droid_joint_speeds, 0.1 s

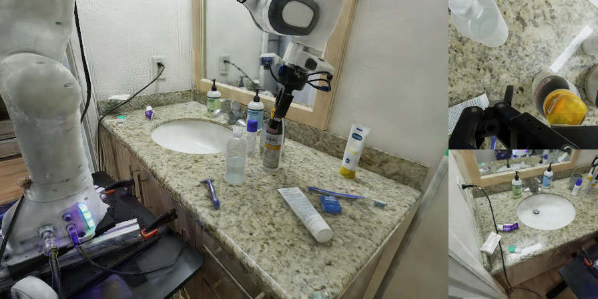R joints -1 16 -31 -108 15 108 20, 489 -244 151, -15 23 -96, 86 51 -1, 88. Camera -99 -579 382, 67 60 -44, 67 -74 3

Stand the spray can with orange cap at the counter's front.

[0.01, -0.02, -0.01, -0.02, 0.00, 0.01, -0.01, 0.00]
